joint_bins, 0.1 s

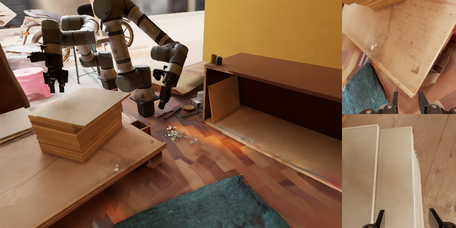R joints -28 -133 -52 -62 86 33, 536 409 250, 24 32 -92, 50 -85 -17, 61. L joints 22 -80 -136 -58 49 169, 159 732 159, 62 21 -75, -60 -49 -63, 31. Camera 666 1462 614, -53 -69 -49, -78 63 -3

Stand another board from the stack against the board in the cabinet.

128 128 128 128 128 128 175 124 120 135 104 120 155 90
